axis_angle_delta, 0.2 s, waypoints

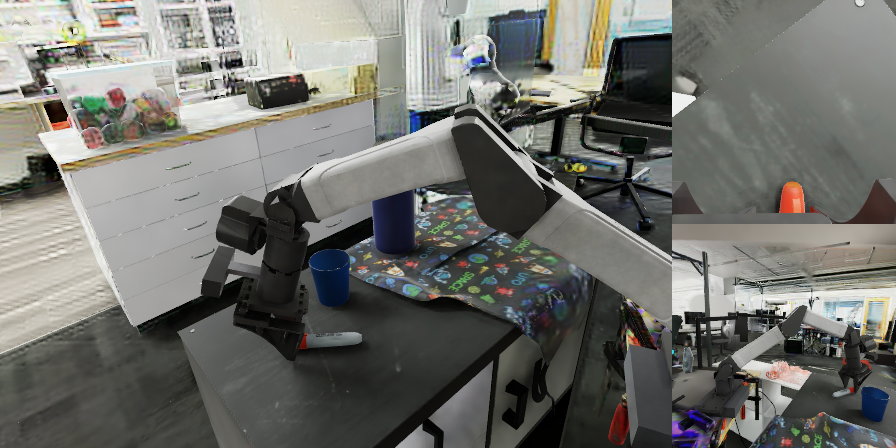R 517 111 16, 29 17 -94, 50 -87 0, 47. Camera 185 484 458, 47 -76 -44, -87 -48 -10

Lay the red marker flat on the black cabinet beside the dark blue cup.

position: -2.1 -0.8 7.3; rotation: 0.19 -0.97 -0.14 1.3; gripper: 4.7
